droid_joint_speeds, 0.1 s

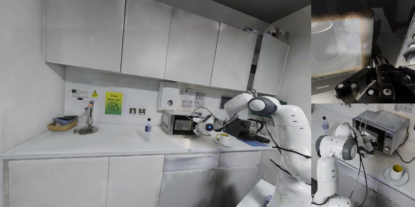R joints 10 17 -14 -117 -125 151 -36, 720 -97 108, 80 -48 -37, -52 -86 -1, 0. Camera -20 915 469, 86 -51 -10, -50 -86 11

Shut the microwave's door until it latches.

[0.07, -0.27, 0.02, -0.37, -0.11, -0.18, 0.18, 1.00]
